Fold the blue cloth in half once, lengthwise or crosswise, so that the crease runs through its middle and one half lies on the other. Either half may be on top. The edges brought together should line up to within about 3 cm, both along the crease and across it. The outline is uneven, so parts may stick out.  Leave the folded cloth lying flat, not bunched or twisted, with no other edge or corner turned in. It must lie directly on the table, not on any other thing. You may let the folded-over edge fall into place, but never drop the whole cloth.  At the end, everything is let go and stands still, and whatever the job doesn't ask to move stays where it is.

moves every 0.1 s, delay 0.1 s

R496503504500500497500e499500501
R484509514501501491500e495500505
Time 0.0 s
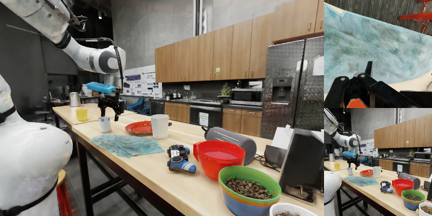C508 R431539422478598500411480542088e414446310

R465516528504501484500e491500509
R444522538508501478500e487500513
R428524541511499477500e485500514
R425522535513498481500e486501512
R441516525511498488500e490501509
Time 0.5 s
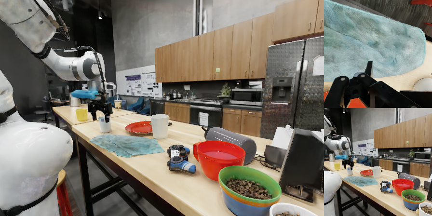C508 R410546434501600510408497540088e411446312

R469509514507499494500e495500506
R492503509504501497500
R504501507
R505501506
R505501505
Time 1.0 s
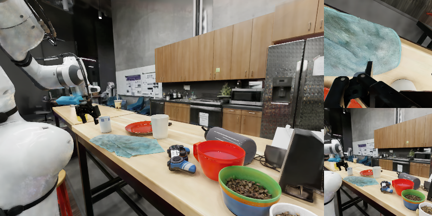C508 R401548436506599515408500538088e408447313

R504501504
R503501503
R502501502
hold
hold
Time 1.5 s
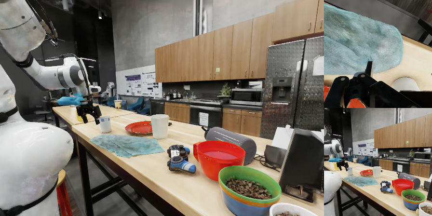C508 R402548437507598516408500539088e408447314

hold
hold
R497511503500500500460
R494524507500499500460
R493535509499499500460
R493542510499500500460
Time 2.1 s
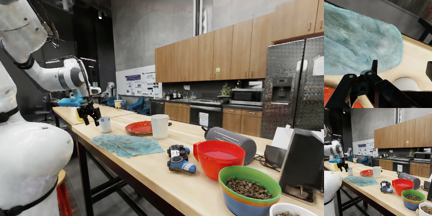C508 R402553439507598517408500539065e409446317

R495539509499500501466
R497534508499500501475
R499525505499500501485
R499519503500500500495
R499512501
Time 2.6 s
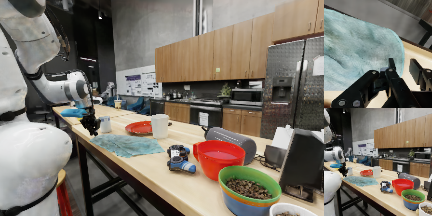C508 R401565441507599516408500539030e412446327

R498508500
R499505499500500500469
R499504498500500500469
R499504498500500500473
R498505498499500500482
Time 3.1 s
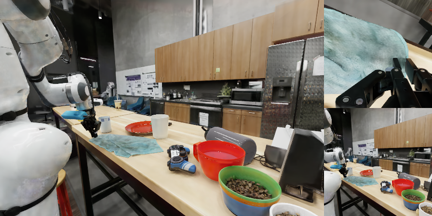C508 R401566442507598517408500539009e412446329

R499505497499500500491
R499504497499500500491
R499502497499500500491
R499501497
R499494494
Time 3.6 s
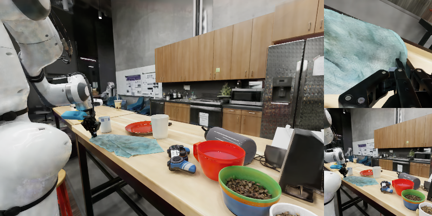C508 R401566442507598516408500539009e412446328

R498487490
R499473484
R499458479
R500461481
R500469484
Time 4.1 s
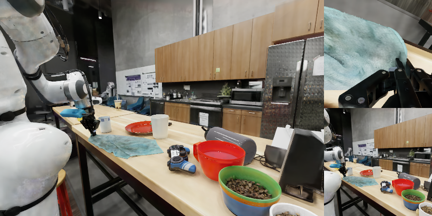C508 R401561440507598516408500540009e411446324

R500480488
R500489490
R500493491
R499494492
R499493494
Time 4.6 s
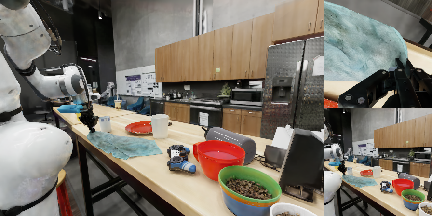C508 R401557438507598516408500540009e409446319

R499494496
R499496497
R500498499
hold
hold
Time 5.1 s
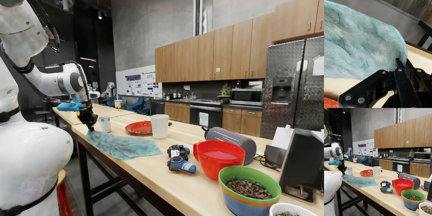C508 R401555436507599516408500539009e409446317

hold
hold
hold
hold
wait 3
R505484499
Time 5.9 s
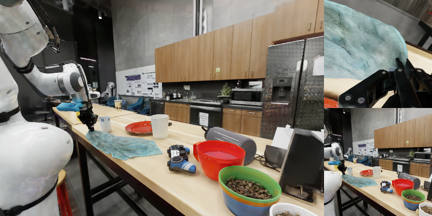C508 R401555436507599516408500539009e409446316

R511466497
R520448493
R525435490
R530431486
R534432483
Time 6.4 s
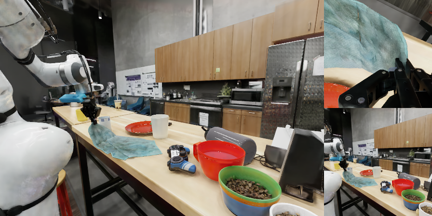C508 R409541435507599515408500539009e408447309

R539437481
R543441480
R548447479501499500491
R553451478
R553462479
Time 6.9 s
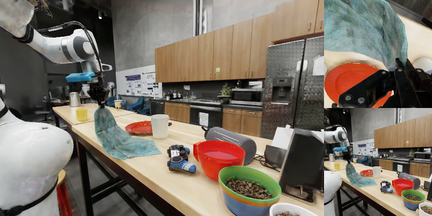C508 R426519427505599516408498539009e407450297

R551471481
R548479483499499497491
R535486488499499497491
R536490488499500497491
R539493487499500497491
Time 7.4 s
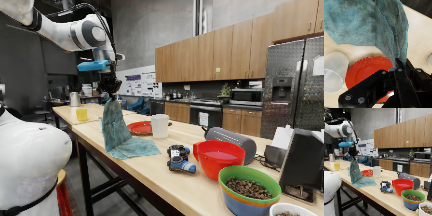C508 R441513421504598517407497538009e408451293

R546494484499500497491
R538495486499500497491
R538501485499500497491
R538507485499500496491
R543512482499500496491
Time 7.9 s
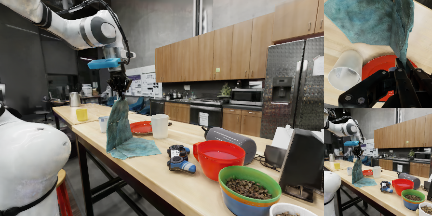C508 R454512416504598517407497537009e408451293

R535512485499500497491
R535520486499500497491
R535527487499500496491
R538534486499500496491
R528531490499500497491
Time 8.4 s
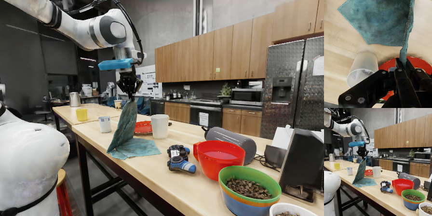C508 R467517410504599516407497537009e409451293

R530530492500500497491
R533528493500500496491
R538530492500500496491
R532524494500500496491
R533526494500500496491
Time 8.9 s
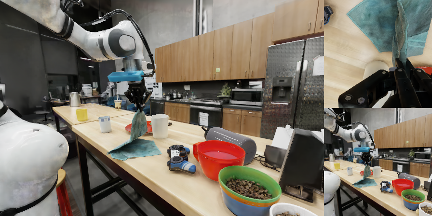C508 R476528406503599515407497537009e411450295

R534528494501500496491
R537532492501500496491
R531525494500500496491
R531527493500500496491
R532529494500499496491
